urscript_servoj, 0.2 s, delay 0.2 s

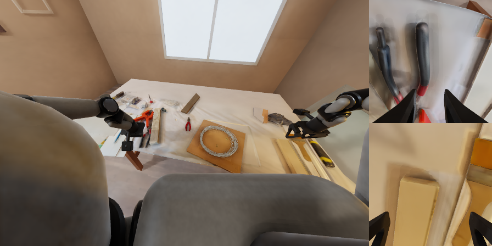R joints -50 87 -55 -89 73 57 -16, 386 -512 77, 16 0 -99, 0 -100 0, 77. L joints -71 74 -86 -103 -72 -38 -24, 412 308 41, 25 0 -97, 0 100 0, 27. Torso joints 699. Base. Camera 64 60 502, 70 0 -72, 1 -100 1
servoj([-0.8809, 1.5122, -0.9655, -1.5512, 1.2826, 0.9968, -0.2868]) # right
rq_move(38) # right
servoj([-1.2390, 1.2856, -1.5092, -1.8040, -1.2535, -0.6637, -0.4158]) # left
rq_move(177) # left
set_torso([0.699])
set_base([0.000, 0.000, 0.0000])

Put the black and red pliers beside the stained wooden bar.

servoj([-1.1837, 1.2444, -1.5077, -1.7670, -1.2822, -0.6231, -0.4054]) # left
rq_move(174) # left
set_base([0.000, 0.000, 0.0005])
